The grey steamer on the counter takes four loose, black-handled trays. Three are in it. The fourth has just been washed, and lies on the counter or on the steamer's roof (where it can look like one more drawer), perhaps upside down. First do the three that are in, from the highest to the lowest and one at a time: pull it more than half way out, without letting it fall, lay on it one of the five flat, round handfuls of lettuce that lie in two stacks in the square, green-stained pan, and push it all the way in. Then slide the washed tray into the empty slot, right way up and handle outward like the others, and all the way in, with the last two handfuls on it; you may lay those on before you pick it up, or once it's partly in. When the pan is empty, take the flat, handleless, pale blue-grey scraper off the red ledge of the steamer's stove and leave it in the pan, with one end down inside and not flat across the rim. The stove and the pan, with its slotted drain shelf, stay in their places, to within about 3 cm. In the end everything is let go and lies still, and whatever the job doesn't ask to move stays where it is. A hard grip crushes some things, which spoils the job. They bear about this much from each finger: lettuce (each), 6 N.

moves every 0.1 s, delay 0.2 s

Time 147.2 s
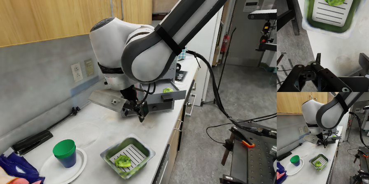C528 R494591364518597518419504559073e582464334

R477530471496510505500
R477533469496510505500
R480529473496509504500
R482527475496507504500
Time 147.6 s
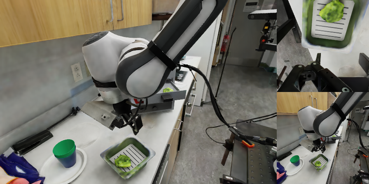C528 R489599357517597517424502565073e577468334

R483523479496506504500
R485519481497506504500
R487516483497506504500
R488513485497505504500
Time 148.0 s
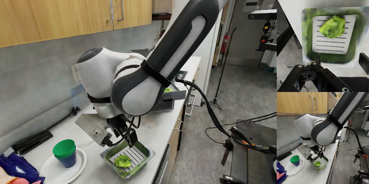C528 R485607351516598515428501569073e571472333

R489511487497504503500
R490510489497504503500
R491509490497503503500
R491509490497503503500
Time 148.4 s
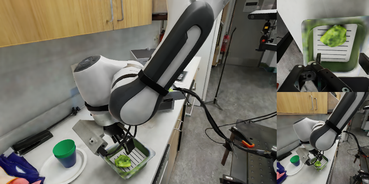C528 R483611348515598515430500571073e568474333

R491509490497503503500
R492507491497503503500
R493505493497503503500
R494503494497503503500
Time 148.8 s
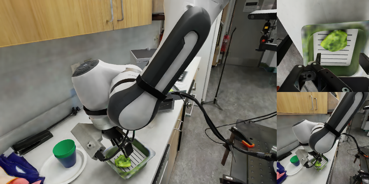C528 R482614346515598514431500572073e567476333

R495501495497502502500
R495501495497502502500
R496501495497502502500
R496501495497502502500
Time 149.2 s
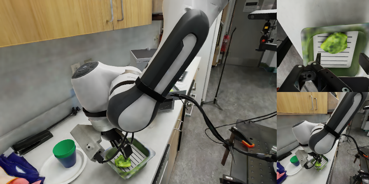C528 R481614346515598514431500573073e566476333

R498501497
R499501498
hold
hold
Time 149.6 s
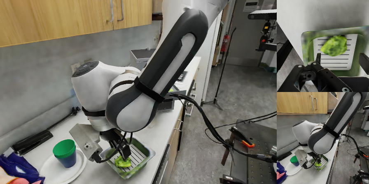C528 R480614345513598512433500574073e566477333

hold
hold
hold
hold
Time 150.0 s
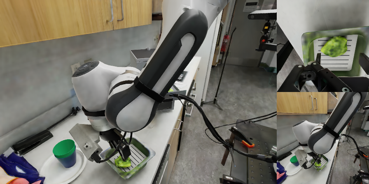C528 R480614344513598511433500574073e566477333

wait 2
R502507501
R503514502
R504521503
R505525504
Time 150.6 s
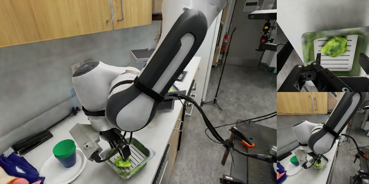C528 R480615344513599511433500574073e566477334

R504519505
R504517506
R503513507
R502512507
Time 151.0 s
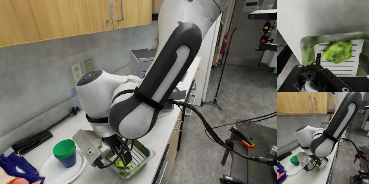C528 R481621344513599509433502575073e564480334

R502508507503499500500
R502508508503499500500
R501507508503499500500
R501508508503499500500
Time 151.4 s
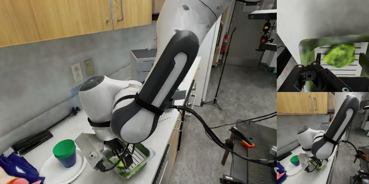C528 R482625344513599509434503575073e562482335

R501509508503499500500
R501510508504499500500
R500507508504499500500e496503493
R500504508504499500500
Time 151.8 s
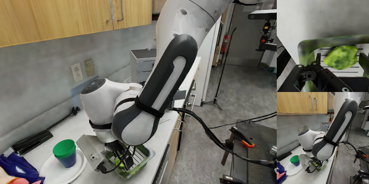C528 R482628344514599508434503575073e561483335

R499501508504499500500
R499499506503499500500
R498499505503499500500
R498499504503499500500
